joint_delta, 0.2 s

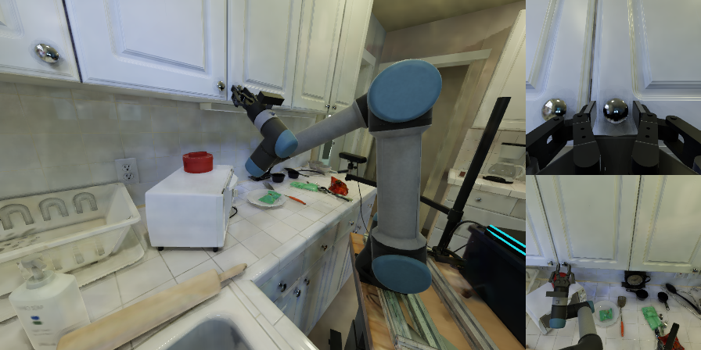R joints -188 -76 108 -248 -105 -11, 569 -12 513, 73 -36 58, -45 -89 1, 44. Camera 252 633 429, 30 -90 -31, -94 -33 6

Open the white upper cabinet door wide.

R501500500500498499460
